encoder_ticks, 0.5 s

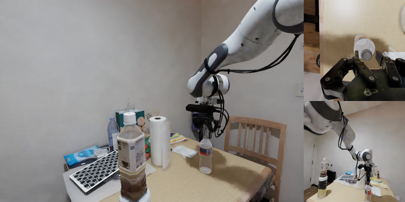R joints 3 27 -23 -104 15 128 54, 609 -202 208, -1 1 -100, 99 17 -1, 47. Camera 173 463 515, 80 -59 -14, -60 -80 -4
2078,2357,1783,859,2216,3505,2659,47

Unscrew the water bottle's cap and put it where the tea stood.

2078,2353,1782,850,2216,3518,2652,0
